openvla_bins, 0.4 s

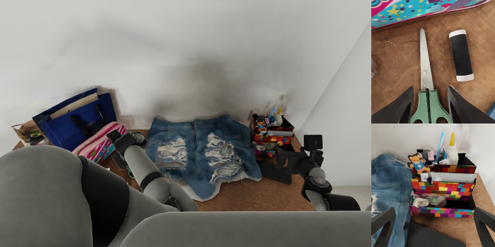R 368 93 649, -1 -43 90, 100 -1 1, 89. L -245 151 763, -33 40 85, 70 -51 51, 38. Base. Camera 687, 0 -70 -71

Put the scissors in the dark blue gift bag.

128 128 128 128 128 128 253 117 135 132 126 125 128 109 128 128 128
